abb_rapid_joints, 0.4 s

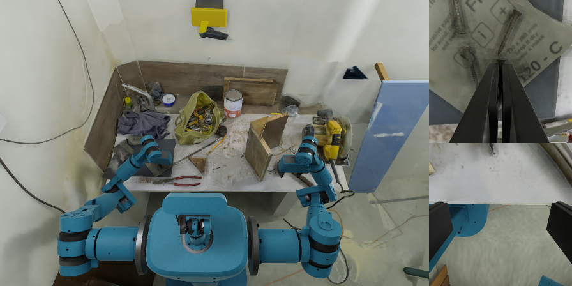R joints 147 -71 61 112 69 -141 -116, 379 -414 131, -1 2 -100, 1 -100 -2, 72. L joints -122 -89 139 -109 -25 121 -53, 474 238 39, 12 -3 -99, -12 -99 1, 2. Camera -165 -50 1294, 53 0 -85, 1 -100 0
T_ROB_R: MoveAbsJ [147.1,-70.6,60.7,111.6,68.8,-141.2,-115.6], vmax, fine, tool0;
T_ROB_R: g_MoveTo 72.0;
T_ROB_L: MoveAbsJ [-122.2,-88.6,139.2,-109.0,-24.7,121.5,-52.9], vmax, fine, tool0;
T_ROB_L: g_MoveTo 2.0;

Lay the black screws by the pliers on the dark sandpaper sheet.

T_ROB_L: MoveAbsJ [-121.7,-82.6,135.0,-113.0,-28.2,123.3,-50.1], vmax, fine, tool0;
T_ROB_L: g_MoveTo 0.0;
